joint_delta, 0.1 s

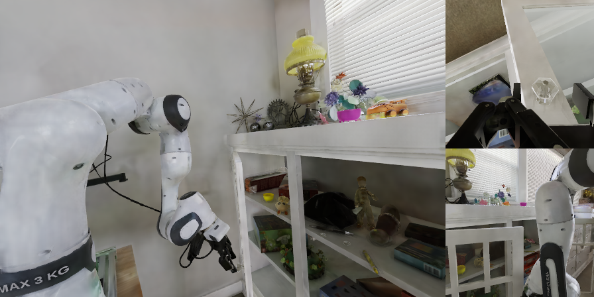R joints 39 64 -5 -127 32 211 44, 470 163 -517, 42 -11 -90, 55 82 15, 60. Camera 108 -422 -7, 52 85 -7, 85 -53 -9

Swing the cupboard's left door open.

R460323509335441450464499
